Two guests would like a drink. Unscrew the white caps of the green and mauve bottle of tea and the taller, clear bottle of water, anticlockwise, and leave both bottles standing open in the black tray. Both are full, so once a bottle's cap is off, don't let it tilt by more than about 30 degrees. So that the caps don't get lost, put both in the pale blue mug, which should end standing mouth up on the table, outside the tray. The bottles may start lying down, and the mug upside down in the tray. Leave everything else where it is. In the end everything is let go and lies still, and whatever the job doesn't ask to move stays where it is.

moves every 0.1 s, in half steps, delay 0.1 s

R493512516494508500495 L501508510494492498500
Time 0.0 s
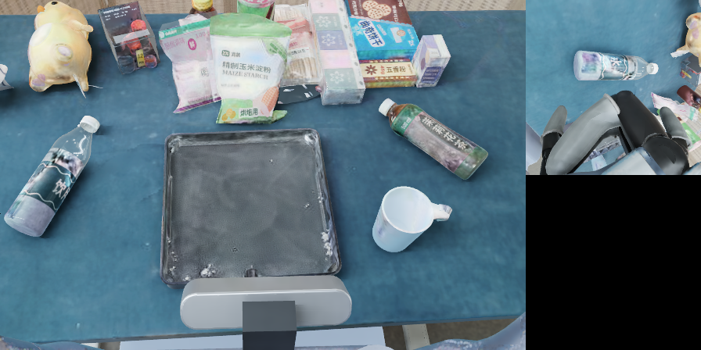C559 R610616336451576543488445583105e617551261 L401630332541583537499460592102e386550259

R484524531486514499495 L503518518486482495500
R469540556476526499500 L510528533478470493500
R462554572468536496500 L512538541472458490500
R452558573468536502496 L522538541473456486493
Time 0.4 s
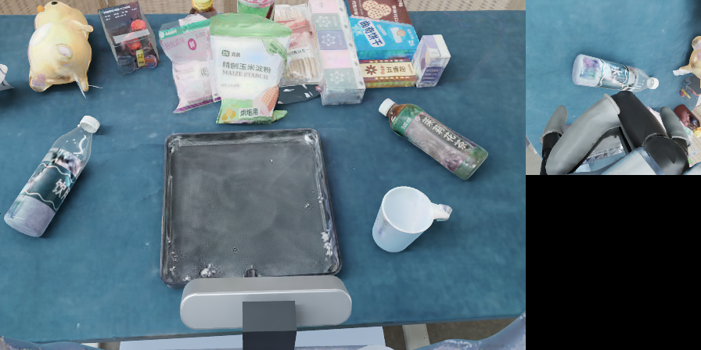C559 R606623344461583540499456590103e617551267 L401634337536587533483471594102e386550264

R456558568470538502500 L522538539475456487493
R456558564470538502500 L520536537475456489495
R454558564470538502500 L522536535474454491500
R452558563470540500500 L524536533472448492500
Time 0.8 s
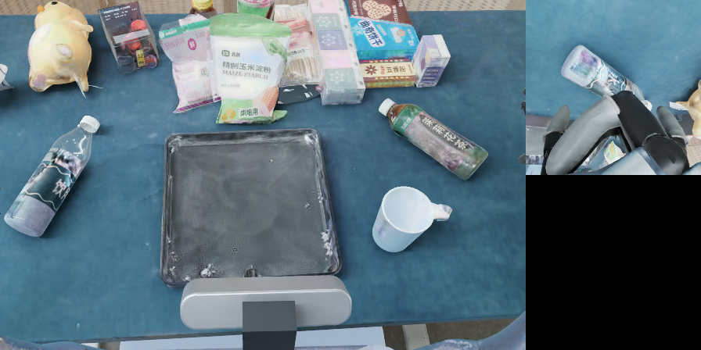C559 R597637360474593527527480594098e609561290 L404643345532591526448494585095e393558284

R449556561470540500500 L528536534470444492500
R445554557468538498495 L534534532470442492500
R443552555468538498495 L538532530470440494500
R443552549474536499500 L541532524472444496500
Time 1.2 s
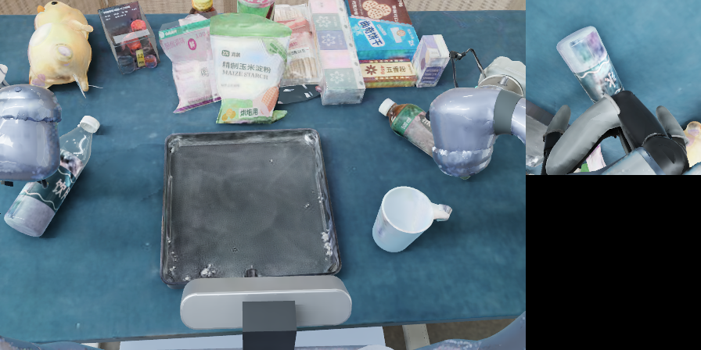C559 R589648373483598512553499585092e589571311 L409650352525595518418511556095e409566304

R445552545476532499500 L541534522476448499500
R456550528482520501500 L531538516484466499500
R465546516492510504500 L526540509492482500500
R486528503 L512526503496492500500
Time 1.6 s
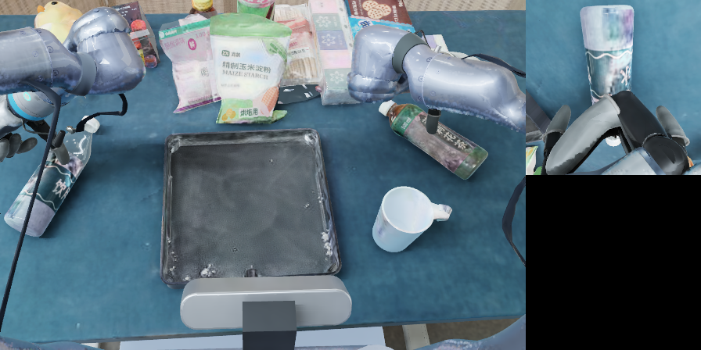C559 R581658380486599502567508574092e568578320 L415657356521597512406517531095e426572314

R490508501 L508510502
hold
hold
hold
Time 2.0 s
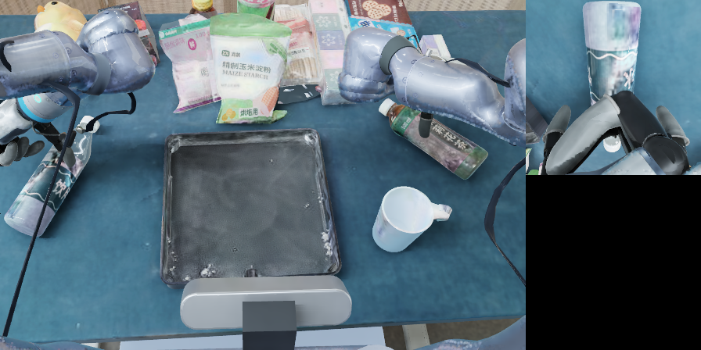C559 R580659380485599502567509574092e564580320 L415659356521597512406517530095e430574315

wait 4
R498514500 L504514502
R496530500 L506528504
R492544502 L510542505500502500493
R492548504 L510548505500502500493
R492538502500498500491 L508538502500502500492
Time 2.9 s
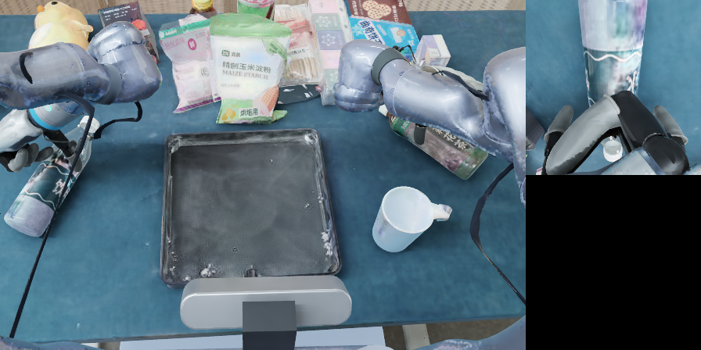C559 R579667380485599502568509573092e560584319 L418666357522597511406518530088e434578315

R492526502500498500491 L504524502500500500494
R498512502502498500460 L500510502500500502460
R498504502500498500460 L502506502500500500460
R502500500500500500460 L502504500500502500460
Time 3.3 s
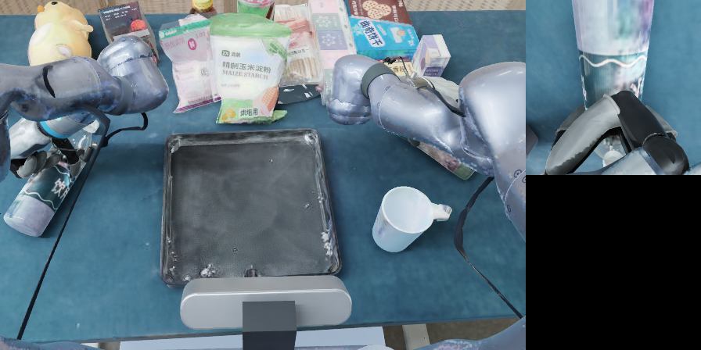C559 R578670380485599502567509574059e557587318 L418669357521597511406517530056e437581315

R502500500500500500460 L500502502500500500460
R502500500500500500460 L500502502500500500460
L500502500502500500460
R502490500 L502494500
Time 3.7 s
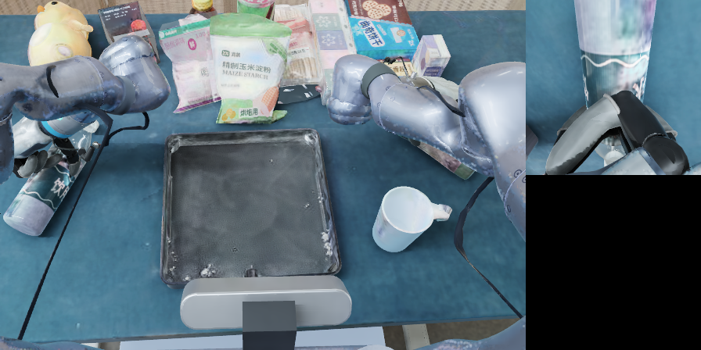C559 R578670380485599502567509574058e557587318 L418669357521597511406517530055e437581315

R502480500 L500484500
R504456502 L500458500
R508432504 L492434502
R510432505 L488434503
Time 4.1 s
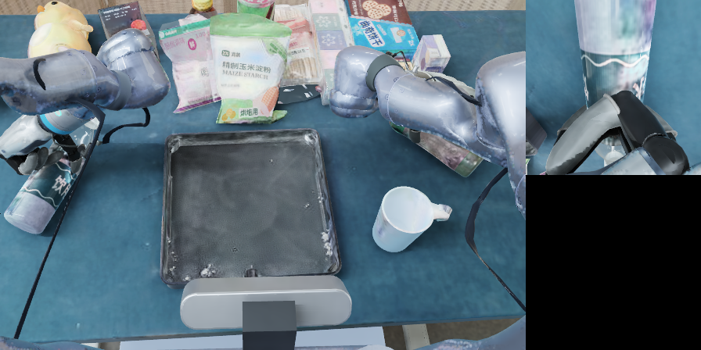C559 R577663379484599501566510574058e561583319 L419663357523597511407518531054e434577315

R510444503 L490446501
R506470502 L494470500
R506486504 L494486500
R504494502 L496494498
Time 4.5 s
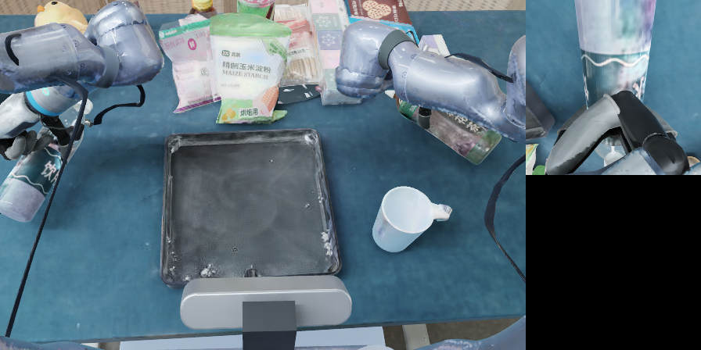C559 R578657380484599501566510574058e565579320 L419657358522597512406518531054e431573316

R502494502 L494494500
R504494502 L492494502
R502494504 L492494502
R502496504 L496496500
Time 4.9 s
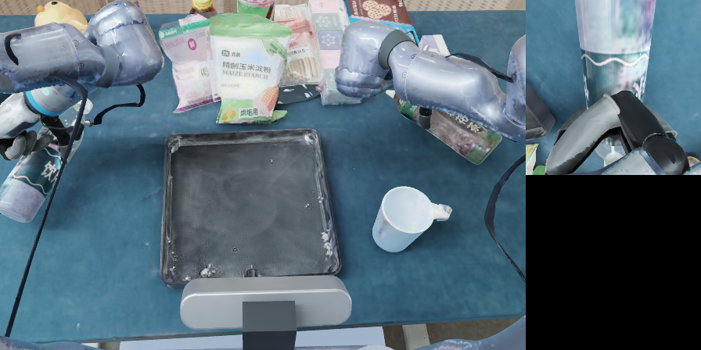C559 R578657380484599501567510574058e565579320 L419656357522597511406518530054e431573316

hold
hold
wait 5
R486496497502496508490 L510496501508506494490
R474494495505490516490 L520492501519510489490
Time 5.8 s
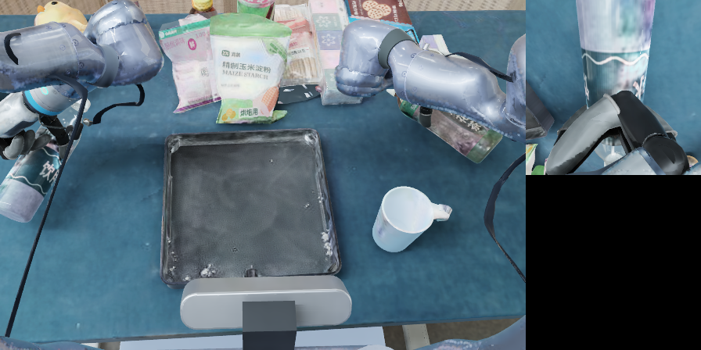C559 R578656380484599502566510575058e567578320 L419656358522597513407517531054e429573315

R452486491508480535490 L538488496533520480490
R437482484509474547490 L554482497546526472490
R425474484511472553490 L565478492550530469490
R417474479509470555490 L567476492552532469490
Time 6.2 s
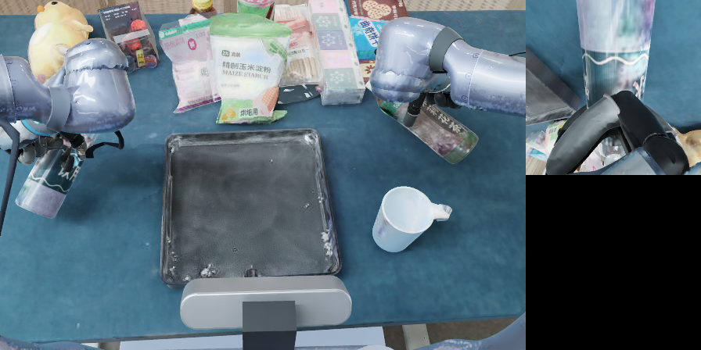C559 R564653377454589502546522586058e585573314 L430651358544582538417520552054e413573306

R411464481511468557490 L571470486552534467490
R409460477511468559490 L573462484552534467490
R407456475511468559490 L577454476552532467490
R405452473513468559490 L582450470550532465490
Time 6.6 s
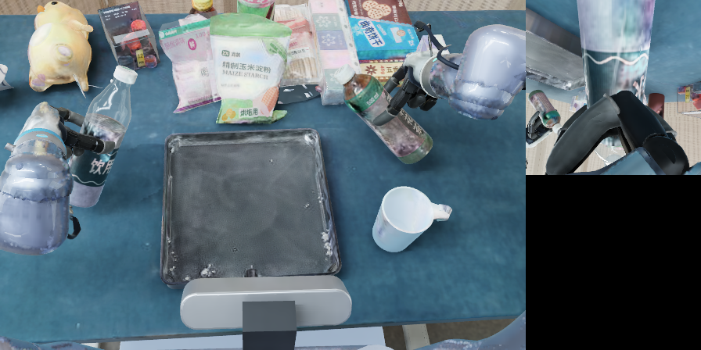C559 R549646373426567495518527594058e600571303 L443644356567554551434513573054e401577292

R404450469511466561490 L593450453546534461490
R404450465511466561490 L600450439544534458490
R408456465509468561490 L607466422534534458490
R408464459505466560490 L609478412526534459490
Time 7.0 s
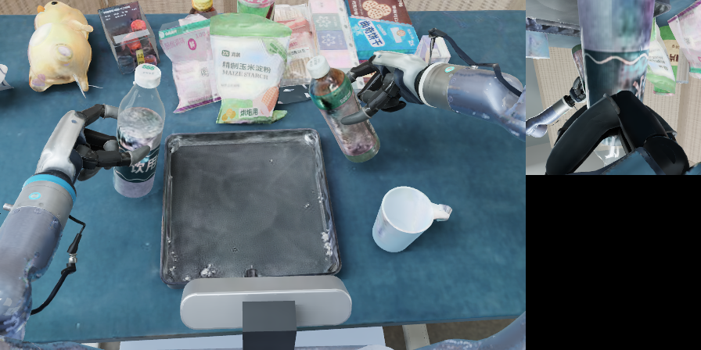C559 R529638366408531476481519596058e607573292 L463632345590508543456501590054e396585273

R410472457505466560490 L599516415516528465490
R412476457505468558490 L586548423510524468490
R424510460501472550490 L551568455503514484490
R436538464502474542490 L523572483
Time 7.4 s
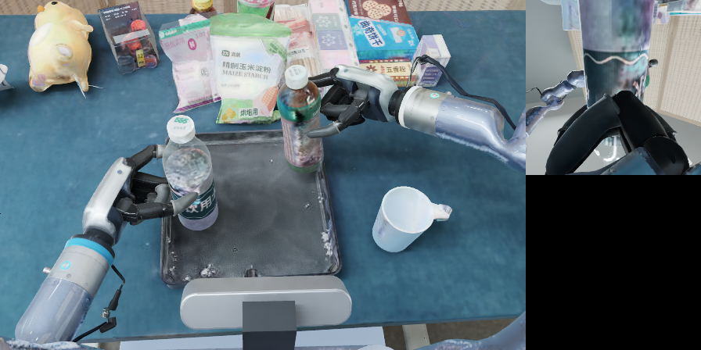C559 R514638359410498457457506590058e603578296 L479640331595486528472501596054e401595266

R459548476501486524490 L504550500
R475538485501494512490 L506532498
R488522499500500508490 L506512498
R490514499500500508490 L506502496
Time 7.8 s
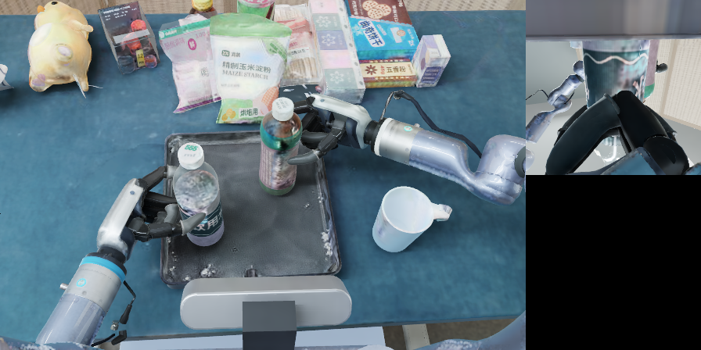C559 R511648356413491451451501587058e594589300 L479648331595487528471501596054e405599265

R490506497 L506500498
R494504496 L504500498
R498504496498500500540 L504500498
R498504498498500500540 L504500498
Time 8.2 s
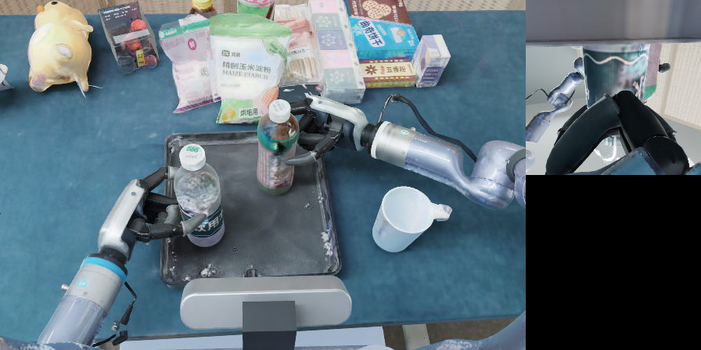C559 R510649356414489451451499587059e592592300 L479648331595486528472501596054e405600265

R498502498498500500530 L504500498
R496496500498500504509
R496496500498500502505
hold
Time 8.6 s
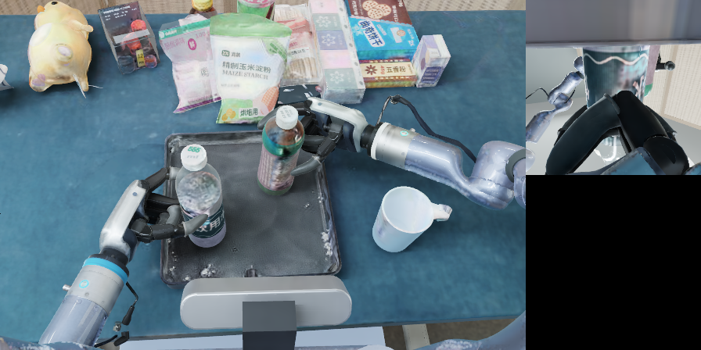C559 R509650356414489451450501587089e592592300 L480648331595486528472501596054e405600265

hold
hold
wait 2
R516488509
R531476518
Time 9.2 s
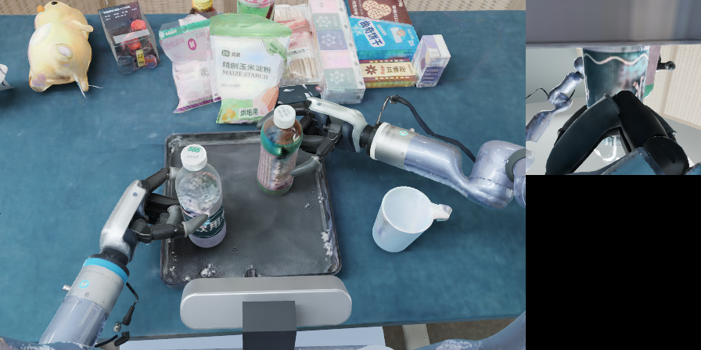C559 R510648356414488451450501587090e593589300 L480648331595486528472501596054e405600265

R546448529510498493500
R550422531519494487500
R525404519531486478493
R494404500542478466493
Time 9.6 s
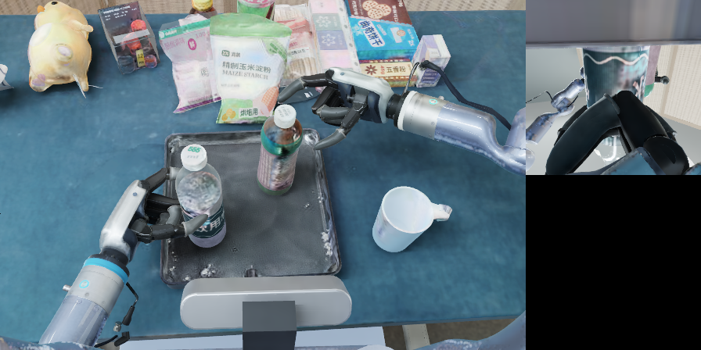C559 R518634361416503446446494584090e598577302 L480648331595486528472501596054e405600265

R463414478544470464492
R456432469544470462493
R441448453542466462492
R433456448540464464495
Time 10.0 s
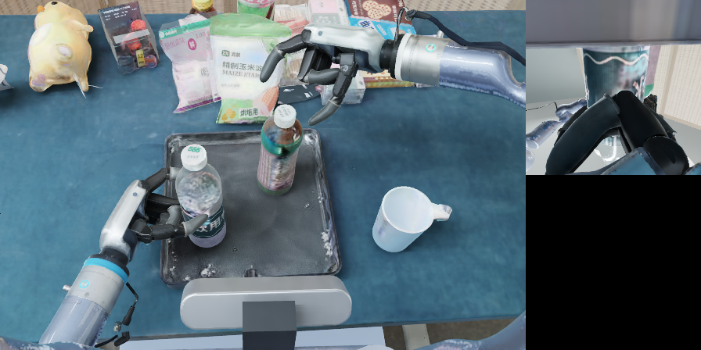C559 R510620355433537436428487568080e602560303 L480648331595486528472501596054e405600265

R423462438536464466493
R416466429534466466495
R414474427530468468493
R416482429526472471495
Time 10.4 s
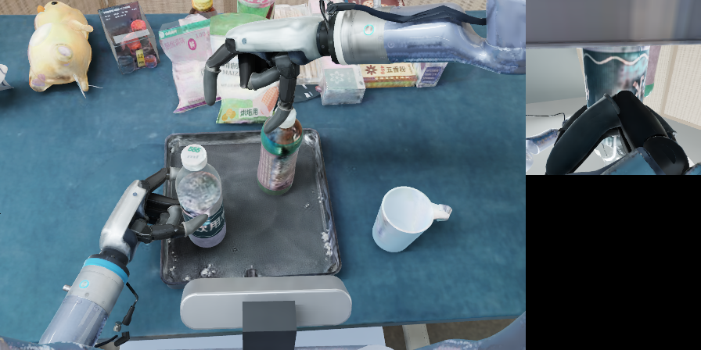C559 R490611338467568435409494541065e593543308 L480648331595486528472501596054e405600265

R441506451517482481500
R465524472511490489500
R490522493504498494500
R496506496
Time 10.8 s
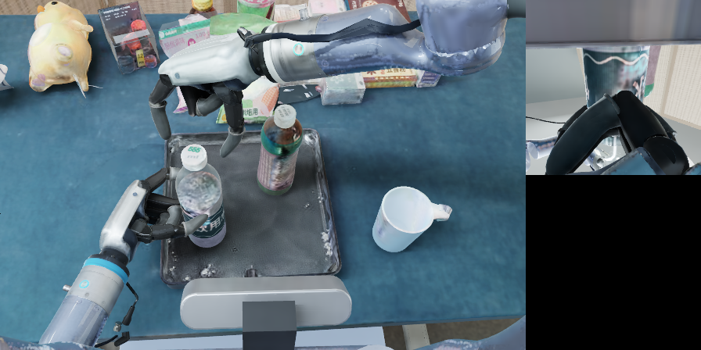C559 R481613331479576439405500532063e583537313 L480648331595486528472501596054e405600265

hold
hold
hold
R500518508
R499536512
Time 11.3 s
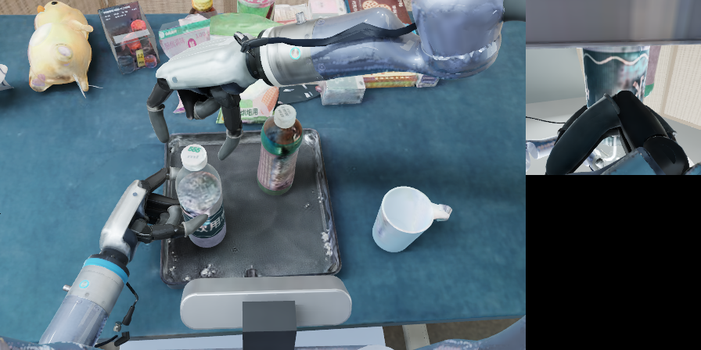C559 R481614331480576439405500531063e583539314 L480648331595486528472501596054e405600265

R501542510500500498487
R502540504500500498487
R500522502500502500460
R502508502500502500460
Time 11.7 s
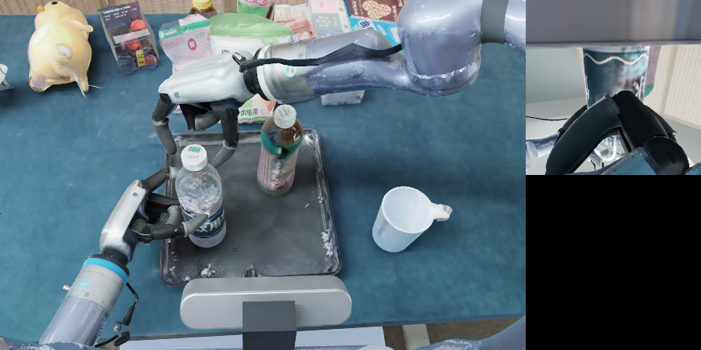C559 R481621332480576439405500532030e582544316 L480648331595486528472501596054e405600265

R502500502500500500477
R502500502500500500477
R500500502500500500477
R500500502500490500490 L498500502500514500490
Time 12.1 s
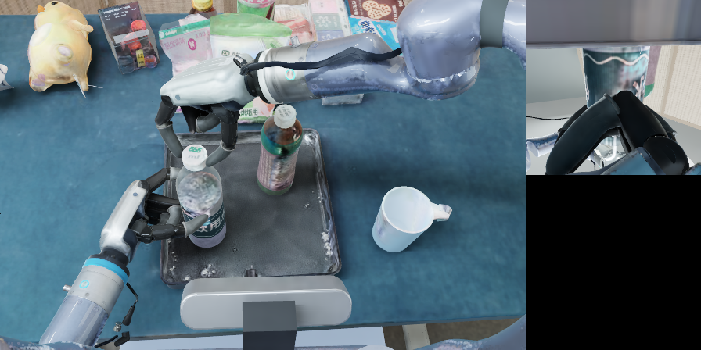C559 R481621332480576439405500531030e582545316 L480648331595486528472501596054e405599266

R502500504500478500490 L498500502500530500490
R502500500502470500490 L498500502502542502490
R500500498502468500490 L498500502504546502490
R500502500500466498490 L496502504504548504490
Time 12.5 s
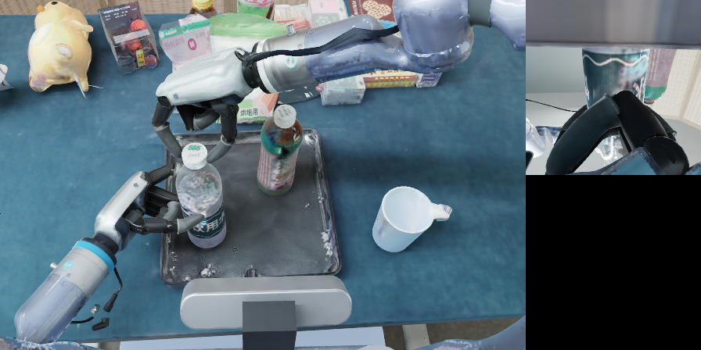C559 R481621332489576436401499516030e580544317 L480648331598483507493502600054e402593275

R502502500500466498490 L498502502504550506490
R502502498500468500490 L500500502504546506490
R502502498500472500490 L500500502504540504490
R500502498500484500490 L500500500504522502490
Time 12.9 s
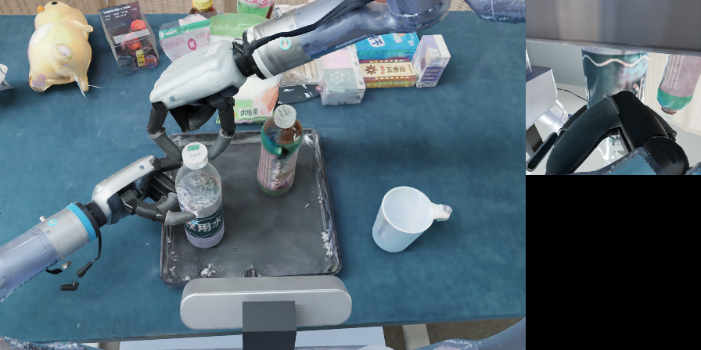C559 R481621332506576436400500491030e573546320 L479648332595484472529502596054e403585289

L500500498504508502490
L502498498
hold
hold
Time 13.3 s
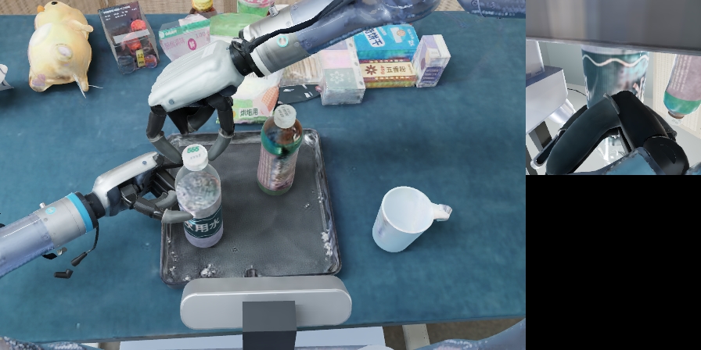C559 R481621332507576436401500488030e571547321 L479648332594486469532501595054e405585292

hold
hold
R500500502500500500529 L500498500502500500540
R500500502500500500529 L500498500500500500540
R500500502500502500517 L500498500500500498533
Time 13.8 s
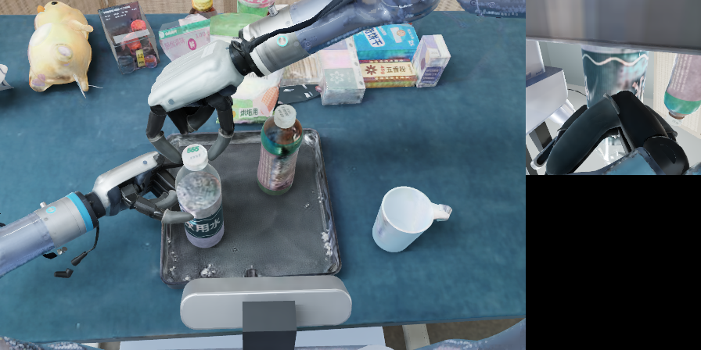C559 R481621333507577436401500489044e571547321 L479647332594485468532501595079e405585292

R500500498500500500505 L498504502500498500512
L500504500500498502506
hold
hold
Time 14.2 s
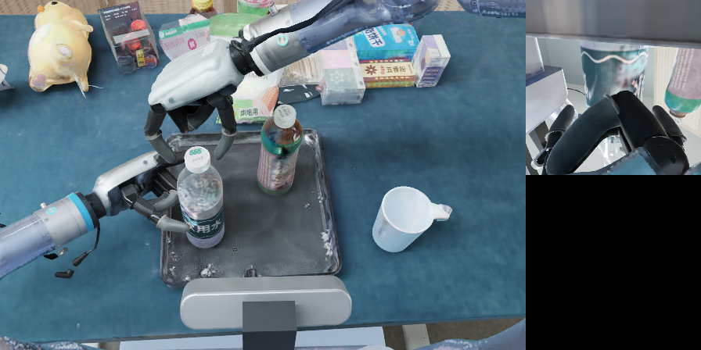C559 R481621333507577436401500489046e571547321 L479648332594486469532501595088e405585292

hold
R502478500
R504458502
R523450517487520509507 L480504507
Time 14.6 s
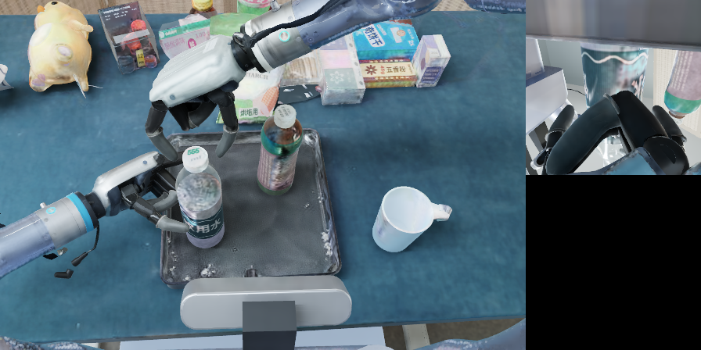C559 R482617333507576436401500489046e575546320 L479648332594486469531501595088e405584292

R546452529473540517507 L459506514
R568470544467552518514 L448492531509510511500
R568480542465554520513 L450474543519520519500
R576504542463556516517 L477446557530530530494
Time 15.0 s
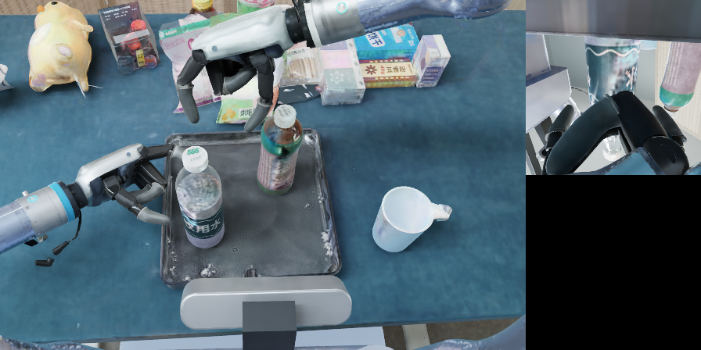C559 R493610340474559424403488523058e588547313 L470646338593493463537498593088e406579296

R582518545463556514513 L509434553536538536494
R583548549465552512517 L537424548536544534492
R579570552467548512513 L548428541536544534493
R569588556471540510517 L568432530536546534491
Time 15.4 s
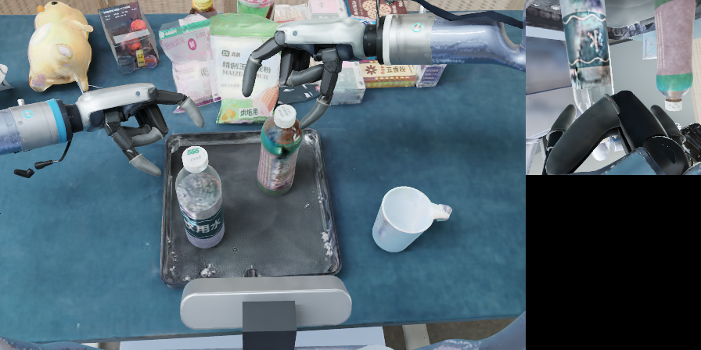C559 R510619350441536428421491560077e599557306 L476632348575527440564488576082e411561307

R561596555476532507513 L581434523536544532493
R541600548480524505515 L595440515534544530491
R530604544482518505512 L601446514530542530494
R503580520488508503507 L603458514528540530492
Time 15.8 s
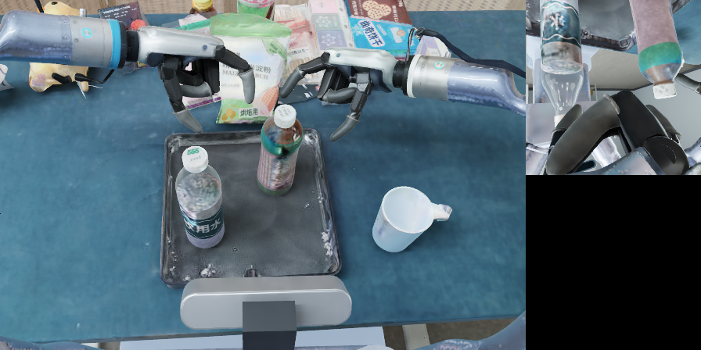C559 R522640363425523438436498577096e597572305 L495619352545557431587490549069e426543315

R482552497494502502500 L601472516526540530494
R482520493 L571502512519528523500
R496508500 L542526506511518515500
L510528505504506508500
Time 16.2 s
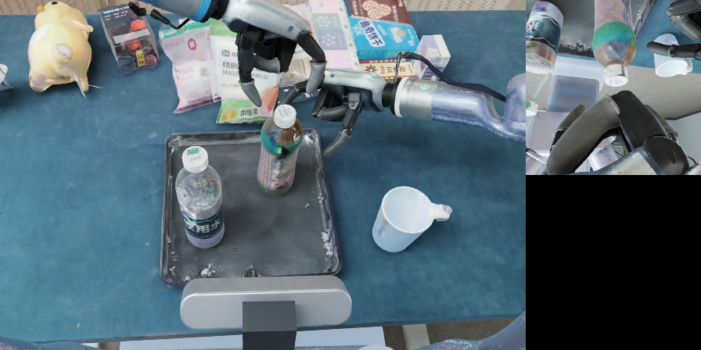C559 R520646362425521437436500577096e593580306 L510617354523571433595498530063e441537318

L504508500
hold
hold
hold
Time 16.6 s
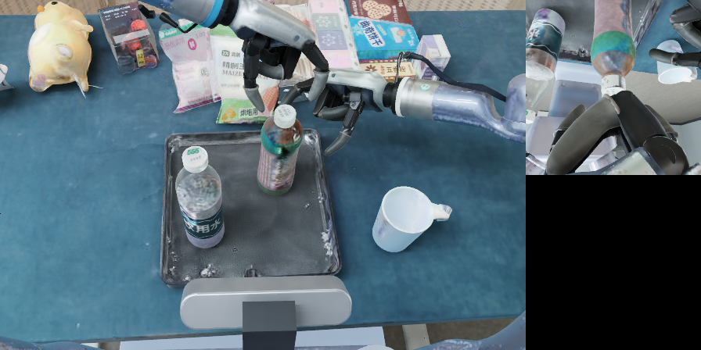C559 R520647363425521438436500577096e593580306 L510619355520572433596500529063e443539319

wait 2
R490502491 L500520500
R479506483 L500540500
R473508474500500500492 L500546498498500500485
R471510474500502500492 L502540498498500500485
R475508479498502500484 L502522498
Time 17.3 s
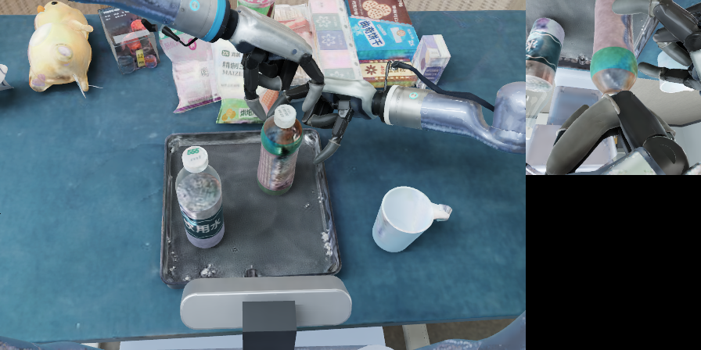C559 R514648358425521437436499577094e595581305 L510627355520572434596500529047e444543320

R481508483498502500486 L502508498
R490506491500500500460 L502500500500500500460
R498504496500500500460 L502500498500500500460
R502500500500500498460 L500500498500500500477
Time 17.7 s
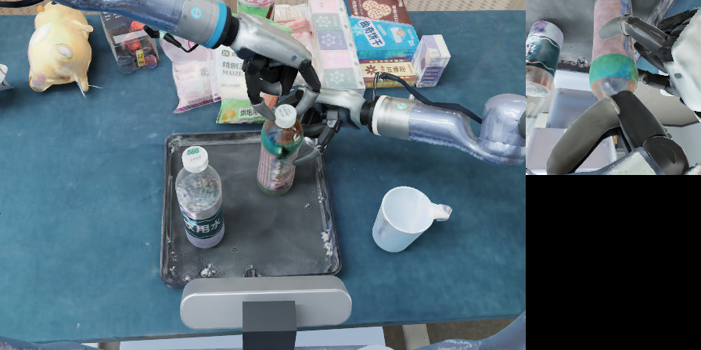C559 R511649356425520437436500577058e595582303 L510628355520572433596500529028e444545321

R502500500500502500460 L500500498500502500477
R502500500500502500460 L502500498500502500477
R502500500500510500490 L500500498500486500490
R502500500500518500490 L500500498500470500490
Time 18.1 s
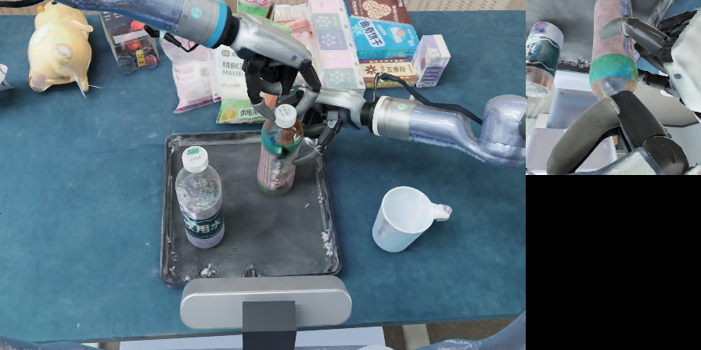C559 R511649355423521439438499578058e597583300 L510628355522573435595500531028e441543320

R502500500498528500490 L500500500498458500490
R500500500498532500490 L500500500498450500490
R500502498498528502490 L498500498496456500490
R500502496498522502490 L496500496492464498490
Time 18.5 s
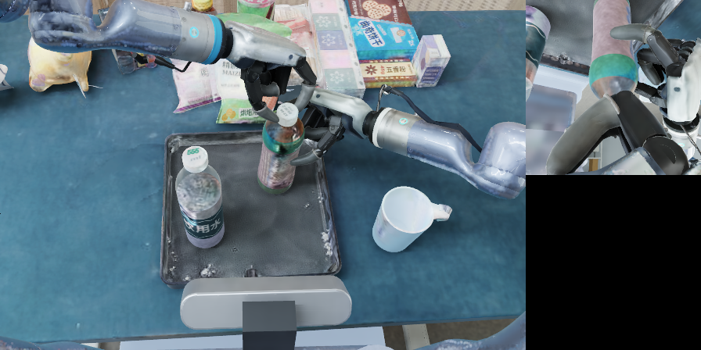C559 R511649356413521456454499589058e601589290 L511628355540573445581499558028e432537317

R500502498498518502490 L498500498494470498490
R500502496498514500490 L498500496492472498490
R500500496500518500490 L500500496492464496490
R500500496500524500490 L500500500494456498490
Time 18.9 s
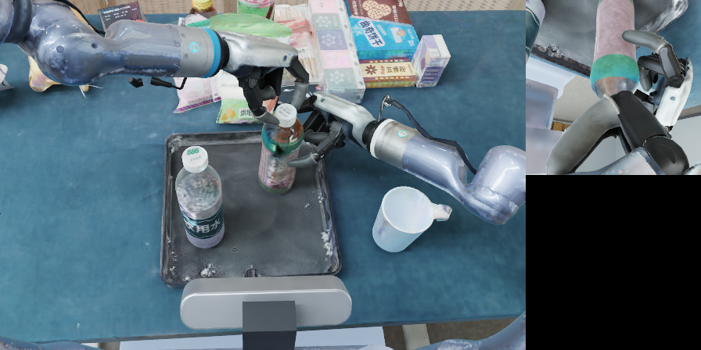C559 R512649356408521467466499594058e600598279 L510628355550573454569499573028e430536315

R500502496498530500490 L500496500496450498490
R500502496498532500490 L500492500498450500490
R498502496498528502490 L500492500500456500490
R498502496500524502490 L502494500502464500490
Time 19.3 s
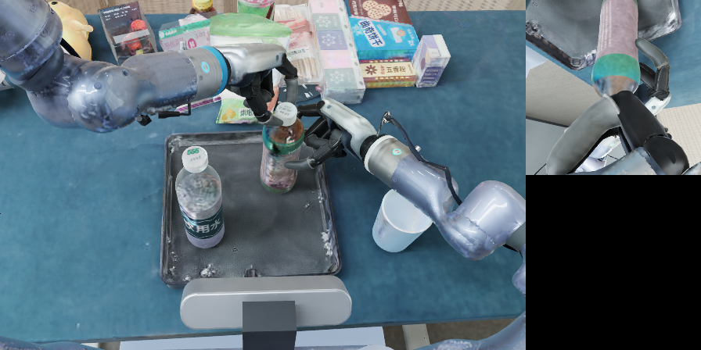C559 R512649355403521487487500599058e592609265 L510627355564572472540500592028e445528316

R498502496500512500490 L502492500500480500490
L504486500
L504478500
L504472500
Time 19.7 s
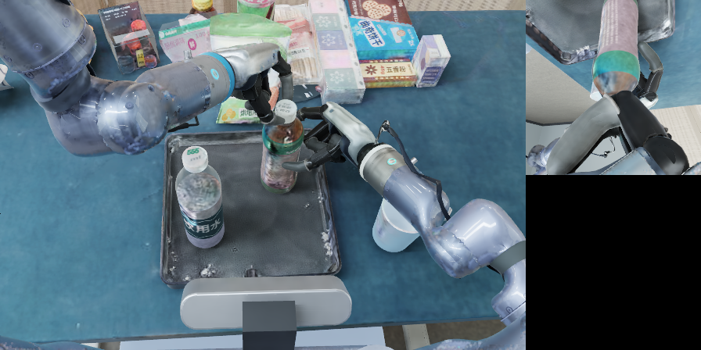C559 R512649355402520492492499600058e587613259 L510625355566572478531501595028e451525314

Re512494509 L504468500
Re513492511 L502466502
L500478504
L500492502
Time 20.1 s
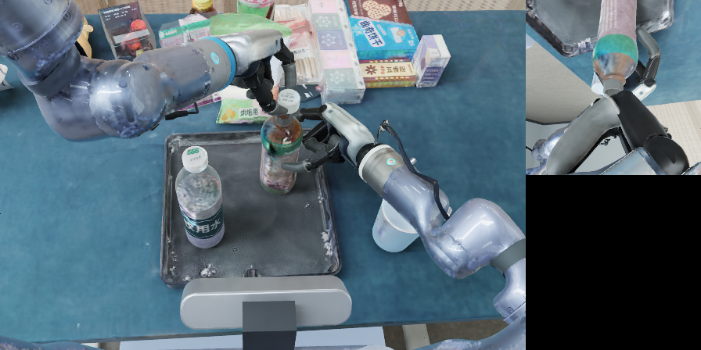C559 R511649355403521492491499600058e588613260 L510619355566572478531500595028e450521312

hold
hold
L500498504
L500498504
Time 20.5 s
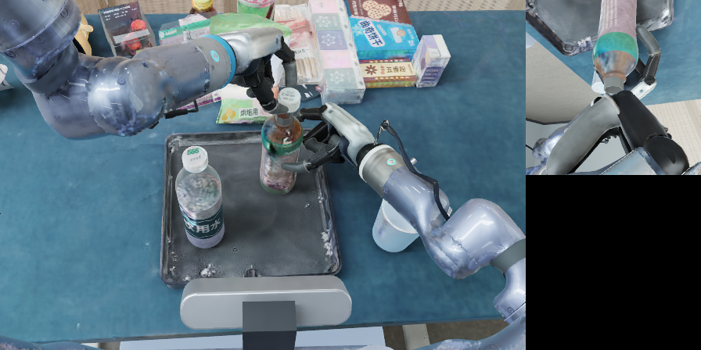C559 R512649355402520492492500600058e588612260 L510619354566572478532501595028e450520312

hold
hold
hold
R500500500500500500537
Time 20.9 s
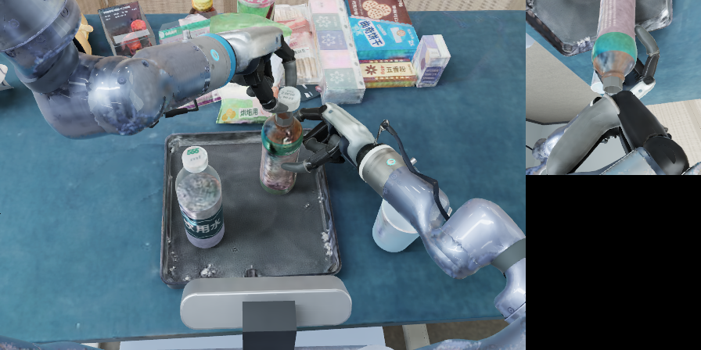C559 R512649355402521492492500600057e588612261 L510619355566572478531500595028e450520312

R500500502500500500537
R500500502500500500524
R500494502500502500506
R500494502
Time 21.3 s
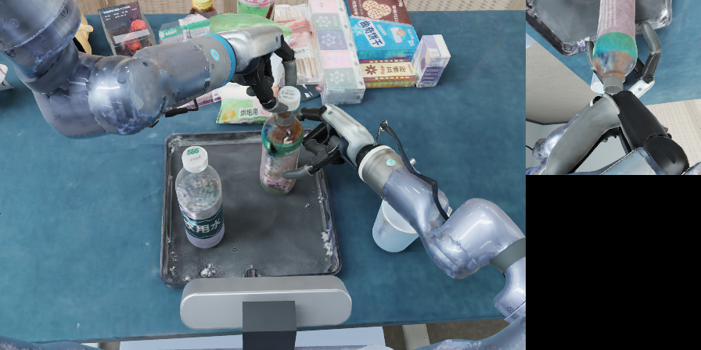C559 R512649355403521492492500600081e588612261 L510619355566572478531500595028e450520312

hold
hold
R522494501
R542490502
